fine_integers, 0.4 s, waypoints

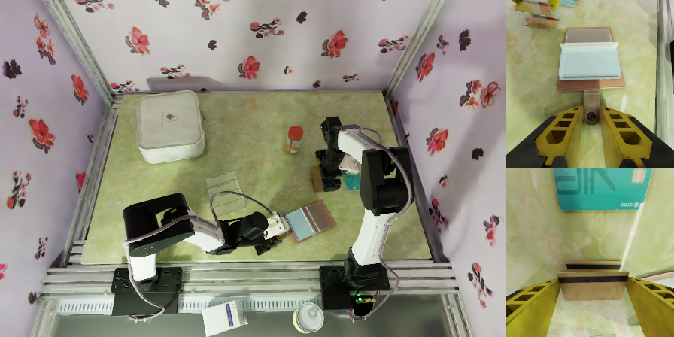R 340 -256 35, 1 4 -100, -100 -8 -1, 84. L 140 -85 13, 27 -71 -65, -94 -35 0, 20. Camera -170 0 972, 50 -1 -87, -1 -100 0
33993,-25605,3464,-22811,21075,304,8444,14003,-8465,1286,20491,-14142,9382,2012

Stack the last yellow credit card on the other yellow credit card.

33658,-25658,2341,-22786,21307,559,8156,14007,-8463,1288,20481,-14166,9390,1612
